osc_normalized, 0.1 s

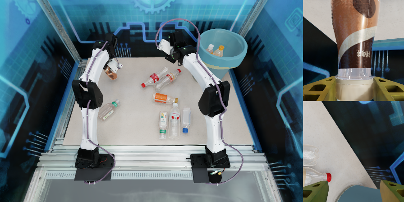R 575 -127 241, 78 -1 -63, 54 -49 68, 54. L 549 312 188, 41 52 -75, -88 44 -18, 36. Camera -116 0 852, 50 0 -86, 0 -100 -1

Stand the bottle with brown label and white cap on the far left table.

[-0.084, 0.131, -0.081, -0.125, 0.031, 0.119, -0.18, 0.029, 0.003, -0.048, 0.000, 0.000, 0.000, 1.00]
